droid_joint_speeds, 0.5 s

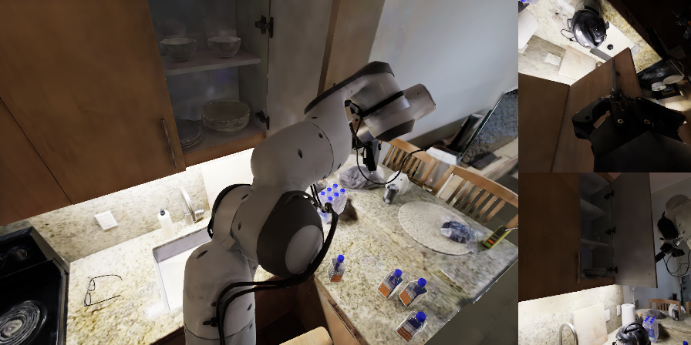R joints -18 25 -59 -78 62 73 -109, 455 -429 748, 52 47 -72, -67 74 0, 13. Camera -94 -19 1199, 73 -29 -62, -36 -93 1

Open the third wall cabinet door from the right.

[-0.01, -0.01, 0.02, 0.00, -0.01, 0.00, 0.01, 0.69]
